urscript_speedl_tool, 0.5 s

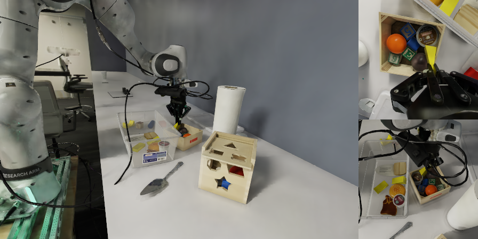R 10 297 809, 5 100 -1, -84 5 55, 8. Camera 374, 2 33 94, 100 -5 0

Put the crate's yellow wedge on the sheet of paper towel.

speedl(in_tool([-0.024, 0.007, -0.170, -0.01, 0.01, 0.03]), a=5)
rq_move(254)
